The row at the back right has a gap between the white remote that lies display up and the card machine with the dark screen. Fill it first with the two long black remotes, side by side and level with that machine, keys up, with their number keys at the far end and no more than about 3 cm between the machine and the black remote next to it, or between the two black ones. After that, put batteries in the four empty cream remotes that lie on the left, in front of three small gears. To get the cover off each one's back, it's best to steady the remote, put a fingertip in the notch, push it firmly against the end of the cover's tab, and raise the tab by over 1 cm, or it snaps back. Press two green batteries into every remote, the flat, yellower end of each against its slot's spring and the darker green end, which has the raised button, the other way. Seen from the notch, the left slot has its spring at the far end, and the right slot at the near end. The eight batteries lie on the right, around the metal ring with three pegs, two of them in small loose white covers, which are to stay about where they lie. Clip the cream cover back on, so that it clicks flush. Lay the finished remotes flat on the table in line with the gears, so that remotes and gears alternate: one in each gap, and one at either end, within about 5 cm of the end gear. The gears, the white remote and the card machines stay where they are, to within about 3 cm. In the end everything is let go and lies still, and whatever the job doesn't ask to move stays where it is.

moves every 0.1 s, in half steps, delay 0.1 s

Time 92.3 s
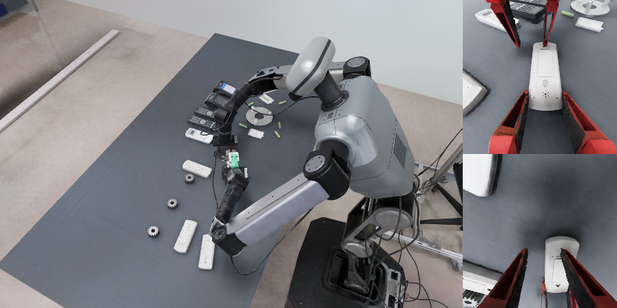C550 R495788492500600502600500508045 L504791471493564577600501509048

R501494485
R500488487
R500484487
R500482487
R501482490
R501484490
R501490498
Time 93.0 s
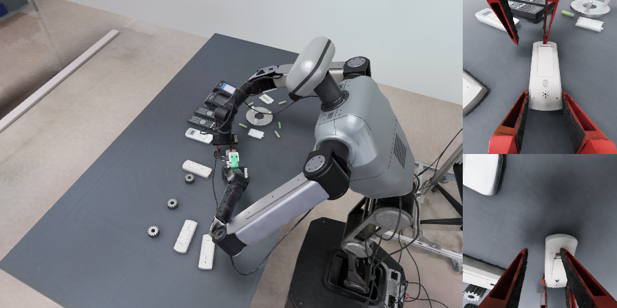C550 R495786492500600502600500509045 L504791471493564577600501509048

R498492506
R497494514
R497494522
R496496528
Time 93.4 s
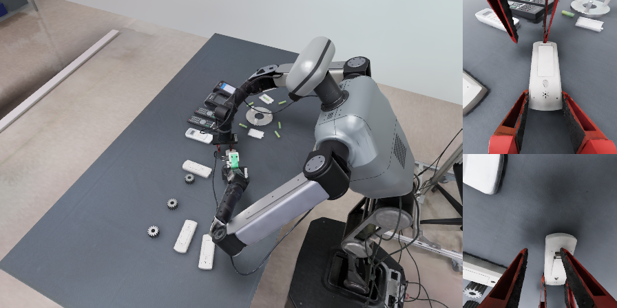C550 R495785492500600500599500510045 L504791471493564577600501509048

R499496534
R510496533
R522494533
R534492529504504499500
